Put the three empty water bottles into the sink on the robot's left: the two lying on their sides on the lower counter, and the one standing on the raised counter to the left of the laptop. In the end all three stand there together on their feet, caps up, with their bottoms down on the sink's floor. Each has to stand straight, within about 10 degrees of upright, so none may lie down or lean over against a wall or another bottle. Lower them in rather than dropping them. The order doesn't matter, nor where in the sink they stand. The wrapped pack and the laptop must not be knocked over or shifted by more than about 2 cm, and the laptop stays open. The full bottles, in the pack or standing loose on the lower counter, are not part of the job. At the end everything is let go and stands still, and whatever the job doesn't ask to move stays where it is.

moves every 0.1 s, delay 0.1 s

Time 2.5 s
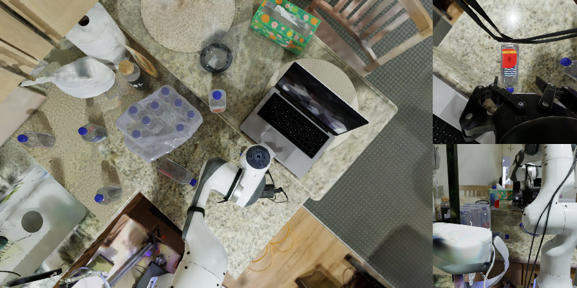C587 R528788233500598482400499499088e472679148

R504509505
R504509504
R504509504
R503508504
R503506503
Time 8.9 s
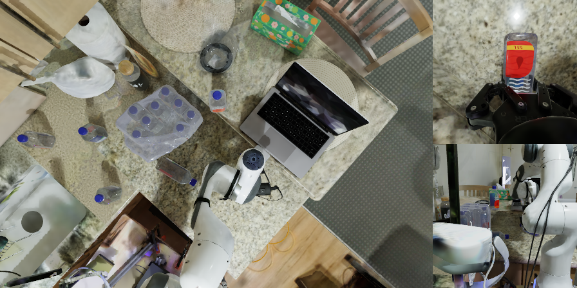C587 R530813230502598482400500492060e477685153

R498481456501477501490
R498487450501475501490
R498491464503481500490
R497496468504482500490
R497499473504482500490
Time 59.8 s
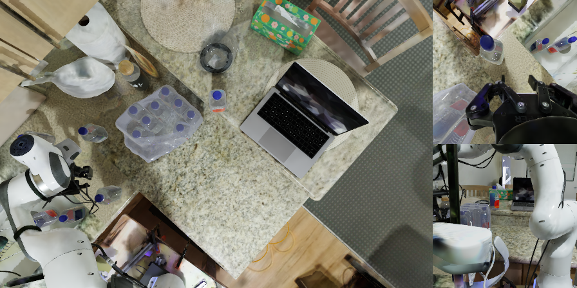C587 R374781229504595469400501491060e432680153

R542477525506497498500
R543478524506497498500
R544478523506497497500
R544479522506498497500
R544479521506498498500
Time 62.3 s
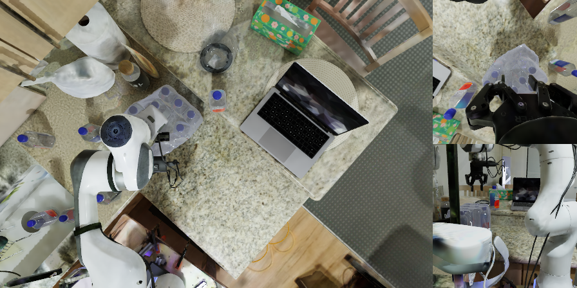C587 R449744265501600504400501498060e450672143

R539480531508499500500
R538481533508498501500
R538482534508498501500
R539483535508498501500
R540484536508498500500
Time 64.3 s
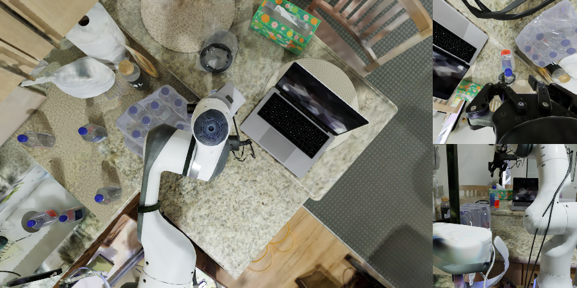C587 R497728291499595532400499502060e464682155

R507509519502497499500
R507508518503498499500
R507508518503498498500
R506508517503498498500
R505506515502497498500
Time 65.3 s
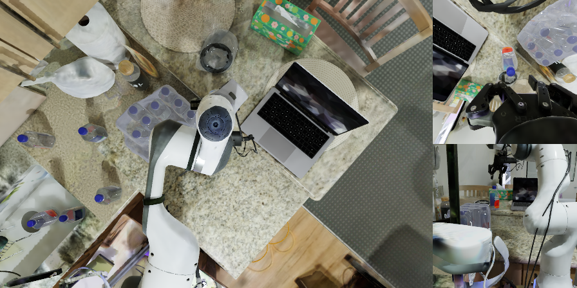C587 R499732295499594533400499501060e466685158

R502502509
R501502507
R499500504
R498499501
R498498499
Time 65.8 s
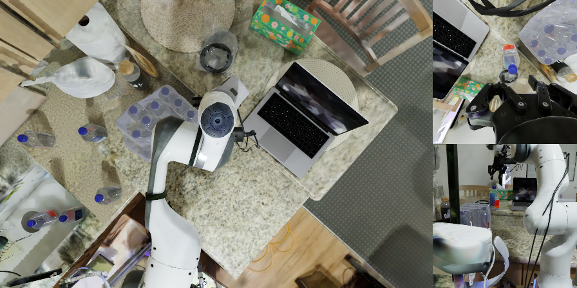C587 R500733298500594534400500500060e466687160

R499499497
R500499496
R500500496
R500500497
R499500498
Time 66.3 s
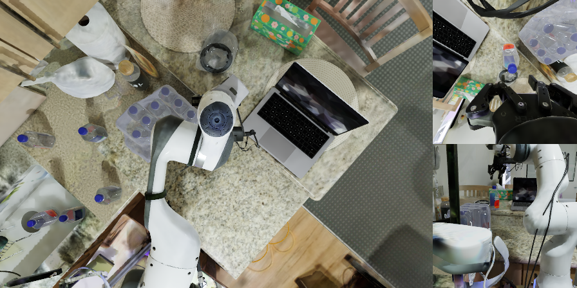C587 R500732297500594534400500500060e466687161

R499500498
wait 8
R501511501
R502522504
R502530507
R503531511
R504529514
R504521513503500499500
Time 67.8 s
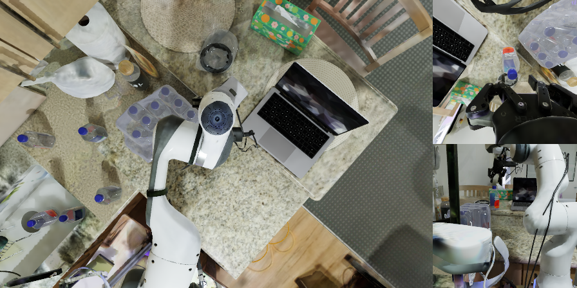C587 R500740297499595531400499500060e466688161

R504517513503500498500
R503514512503499498500
R503513512503499498500
R503513512503499499500
R503514513
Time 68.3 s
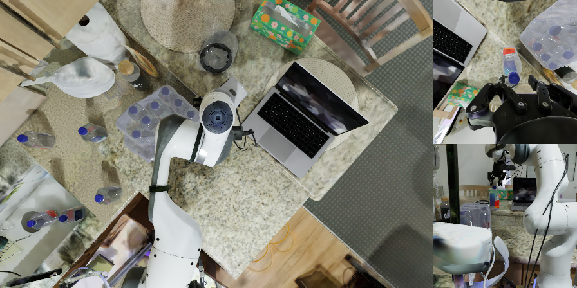C587 R500744298499595532400499500060e467689162

R503514513
R503514513
R503511512
R502508511
R502505510
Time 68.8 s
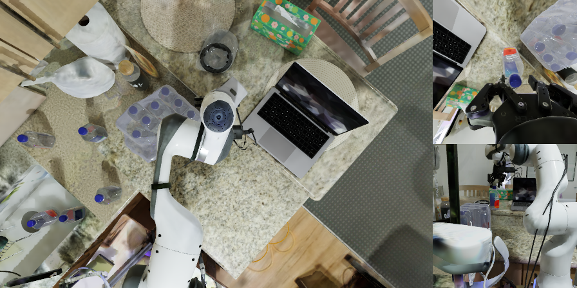C587 R500748299499595532400499500060e467690163

R502504510
R502504510
R502503510
R501504508
R500503506
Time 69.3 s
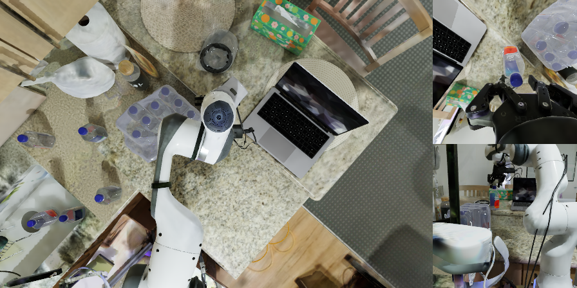C587 R501748301499594533400500499060e467690163

R500502504
R500500502
hold
R500498500
R500498500
R500498500
R501498500
R501498500
hold
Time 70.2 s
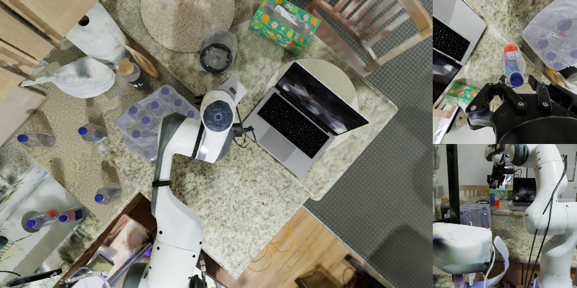C587 R501749302500594535400500499060e467691164

hold
hold
R500501499499500500460
R500501499499500500460
R500501499499500500460
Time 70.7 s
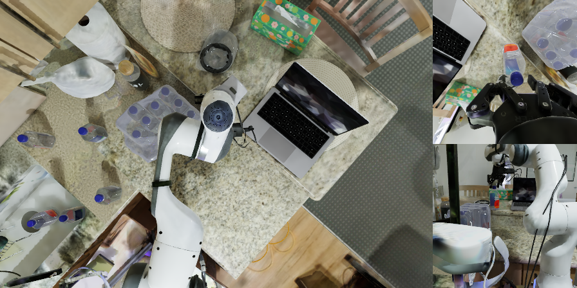C587 R501748302500594535400500499048e467691164

R500501499499500500460
R500501499499500500462
R500501499499500500469
R501501499499500500469
R501501500499501499469
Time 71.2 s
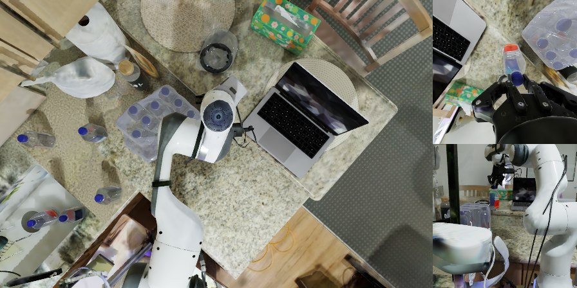C587 R501748302499594534400500499031e467691164

hold
hold
hold
hold
hold
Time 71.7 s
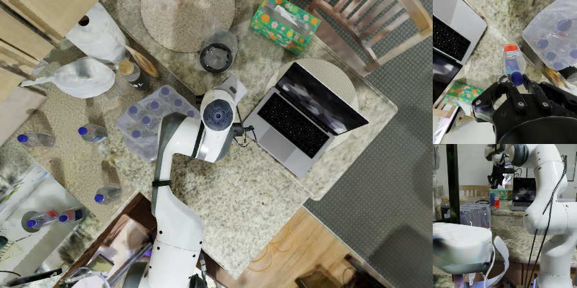C587 R501748302500594534400500499031e467691164

hold
hold
hold
hold
hold
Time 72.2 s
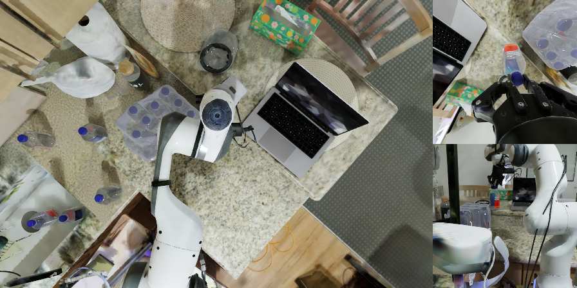C587 R501748302501594534400501500031e467691164

hold
R501490496500499499490
R502479493499499498490
R505472481496497493490
R507467470493495489490
R503471458491493486490
R498476451490491485490
R489485446490488486490
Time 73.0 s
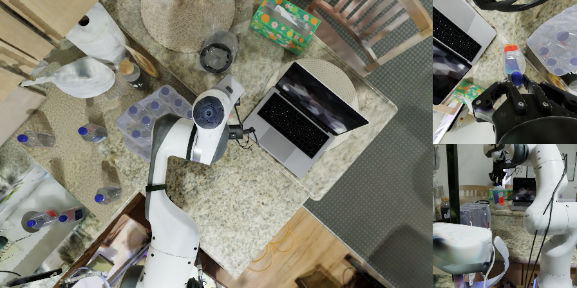C587 R503742296510596527401511496031e465688162

R483492442490487488490
R476496441491487490490
R472497441492487492490
R468498443493487494490
R465498445494487495490
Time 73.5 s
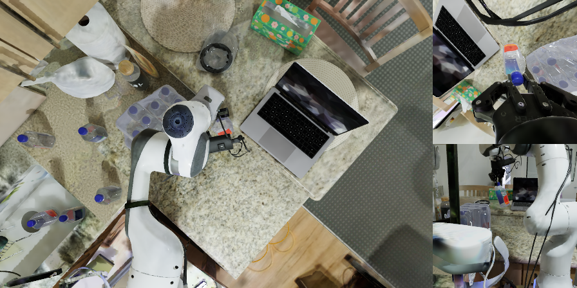C587 R496740282520596517405523481031e459678152

R463499449495487496490
R461499452495487497490
R459500455496487497490
R458500457497487498490
R458500459497487498490
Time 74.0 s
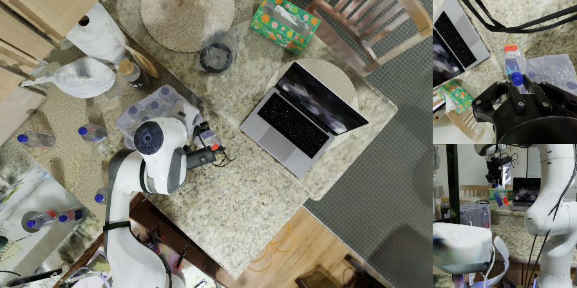C587 R481740267522597512409525466031e453671140

R458499460498487499490
R458499462498487499490
R458499464499487499490
R457500466499487500490
R456500467500487500490
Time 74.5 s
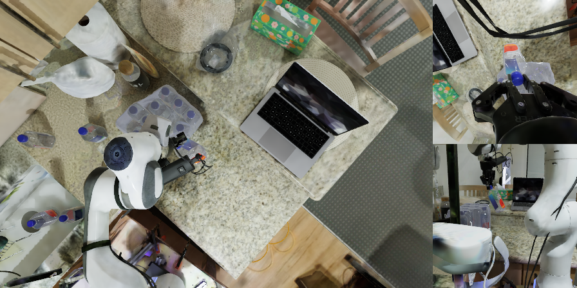C587 R465741258522597511415524453031e448667131

R455501469501487501490
R455501471501487502490
R454501473502487503490
R453502476504487504490
R452502478505487504490
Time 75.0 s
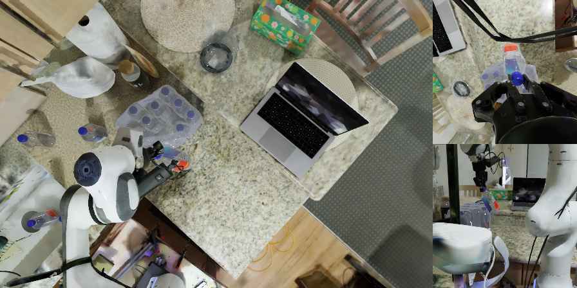C587 R448742250521597512423524441031e445664123

R452502478505486505490
R452503479505486505490
R452502481506486506490
R452503482506486506490
R453503483507486506490
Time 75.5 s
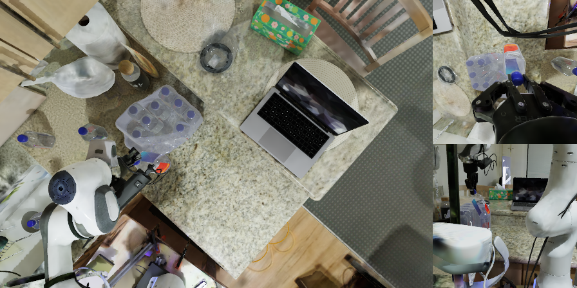C587 R430743246515597518431523431031e442663117

R453503483507486506490
R453503484507487507490
R454503484506487507490
R454503484506486508490
R454503485506486508490
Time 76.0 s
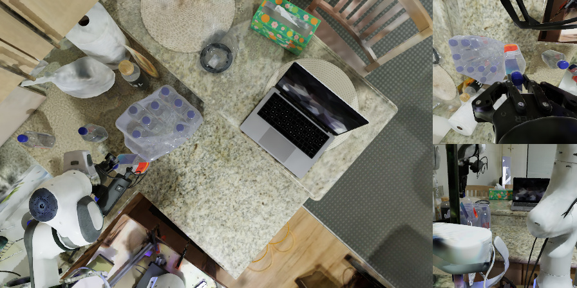C587 R411745242506597524441523422031e441663113

R455503485506486508490
R455504484505487507490
R456504484505487507490
R456504484504487508490
R456504484504487508490
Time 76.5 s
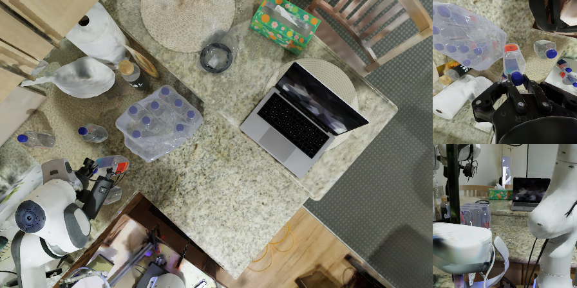C587 R395748239496596526451521415031e440663111

R457505484503487508490
R457506484502487507490
R456507484502487507490
R455508485501487507490
R455510486501487507490
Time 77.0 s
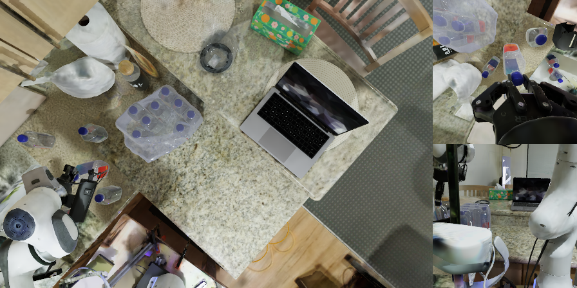C587 R376750232484596524465518408031e439663112

R456511486501487507490
R456511487500487507490
R456511487500487507490
R455511487499487507490
R454510487499487507490
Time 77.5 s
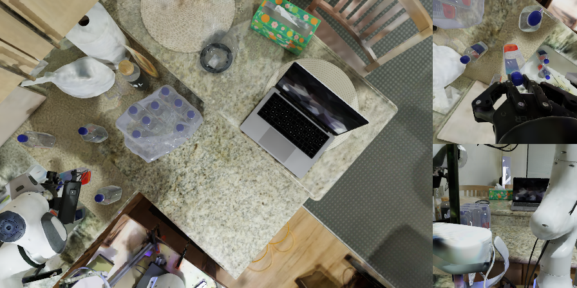C587 R361755225477596519478514404031e437664115

R454511488499487507490
R454511488499487507490
R455513488498487506490
R455514488498487506490
R455515488498487506490
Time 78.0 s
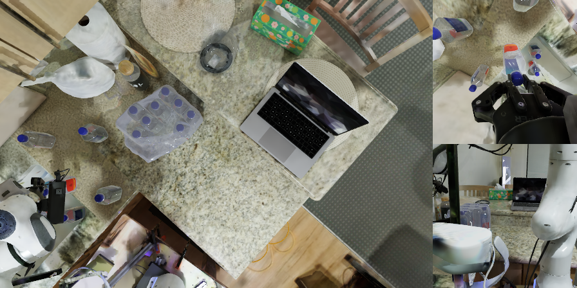C587 R344762217471595509494508400031e434665121

R455516488498487506490
R456517488498487506490
R456518488498487505490
R457520488498487505490
R458521489498487505490
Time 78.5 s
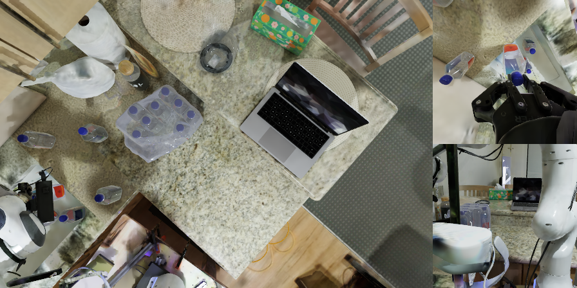C587 R330770209469595499510503401031e429668130

R469514495499491504490
R472514498500492503490
R475513499501492503490
R476513498501491503490
R481508500501493503490
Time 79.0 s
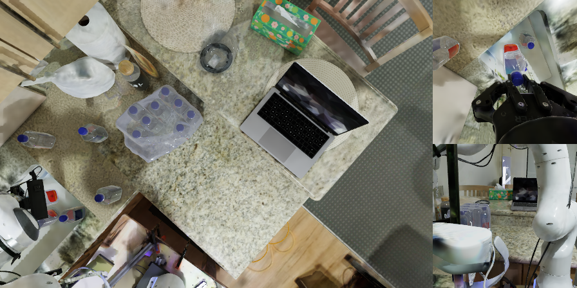C587 R321777205468594493520499402031e426672137

R484507501502494502490
R486505503502495502490
R487505502502495502490
R487504501502496502490
R488503501502496502490
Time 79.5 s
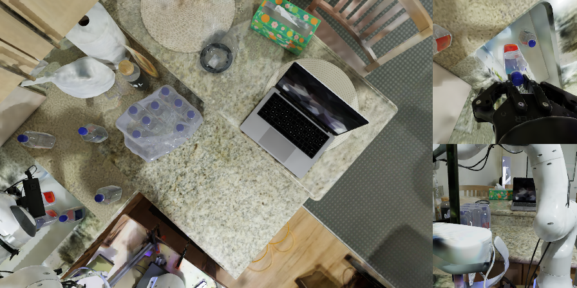C587 R316782204469594490526498403031e423675141

R489503501502496502490
R490502501502496502490
R490502502502496502490
R492500502502497502490
R494499503502498502490
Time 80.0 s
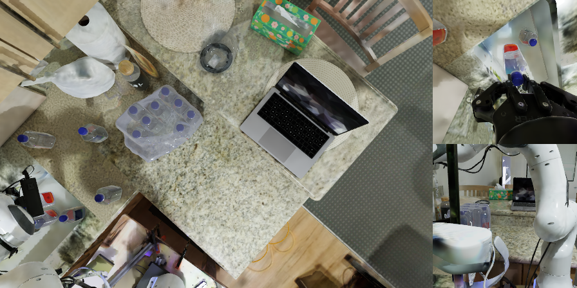C587 R313785203470595488529498404031e421677143

R496497503502498502490
R497496504502498502490
R497495504502498502490
R497495503502498502490
R498496502
